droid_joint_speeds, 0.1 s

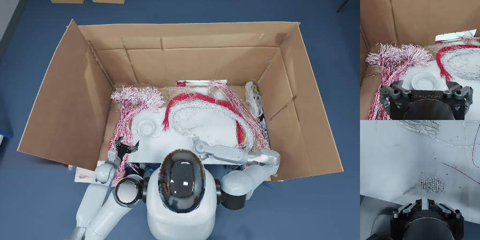R joints -21 46 -54 121 127 -27 80, 227 -101 31, 0 0 -100, 24 -97 0, 14. L joints 133 -52 -71 -137 -45 17 9, 305 319 229, 79 -22 -56, -28 -96 -1, 101. Camera -17 3 1393, 36 1 -93, 3 -100 0

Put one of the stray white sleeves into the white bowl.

[0.25, 0.02, -0.29, -0.04, 0.05, 0.14, -0.14, 0.87, 0.00, 0.00, 0.00, 0.00, 0.00, 0.00, 0.00, 0.00]
